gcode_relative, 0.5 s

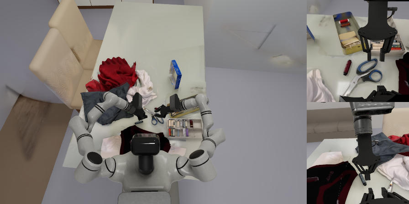R 379 -58 119, 4 80 -60, 100 -6 -2, 24. L 370 15 86, 0 -57 -82, -100 0 0, 1. Camera -130 -32 1221, 47 -1 -88, -2 -100 0

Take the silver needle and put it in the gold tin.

T1 G91 G1 X-5.1 Y13.1 Z1.7 A1.2 B-1.2 C2.6 S23.7
T2 G91 G1 X-0.1 Y0.2 Z0.1 A0.0 B0.0 C0.0 S0.0
